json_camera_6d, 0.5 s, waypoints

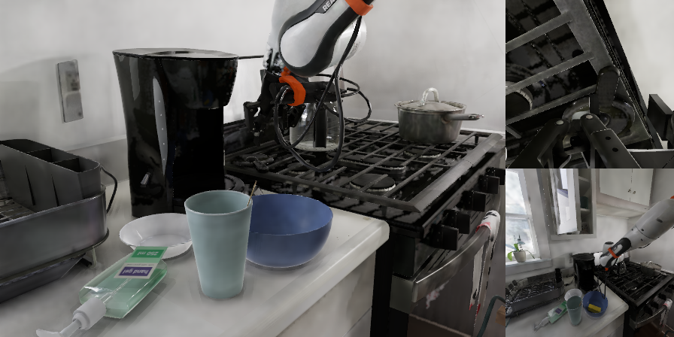R 34 -64 969, -16 80 58, -91 12 -41, 48. Camera 334, -2 -96 -29
{"arm": {"position": [0.034, -0.064, 0.969], "rotation": [0.391, 0.592, -0.705, -0.906, 0.115, -0.406], "gripper": 0.048}}

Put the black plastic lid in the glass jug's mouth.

{"arm": {"position": [0.021, -0.058, 1.008], "rotation": [0.306, 0.582, -0.753, -0.947, 0.108, -0.301], "gripper": 0.048}}
